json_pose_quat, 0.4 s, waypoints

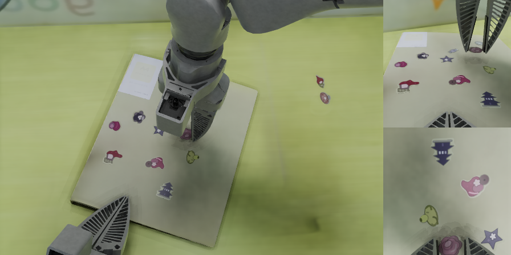R 485 37 50, 5 7 -100, 42 91 8, 25. L 362 147 28, 83 -37 -42, -41 -91 0, 0. Camera 34 55 817, 51 -3 -86, -6 -100 0
{"right": {"position": [0.485, 0.037, 0.050], "rotation": [0.015, 0.214, 0.976, 0.037], "gripper": 0.025}, "left": {"position": [0.362, 0.147, 0.028], "rotation": [0.111, 0.824, -0.176, 0.527], "gripper": 0.000}}

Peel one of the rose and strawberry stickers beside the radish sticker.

{"right": {"position": [0.490, -0.002, 0.053], "rotation": [0.011, 0.212, 0.977, 0.034], "gripper": 0.021}, "left": {"position": [0.362, 0.146, 0.028], "rotation": [0.111, 0.824, -0.177, 0.527]}}
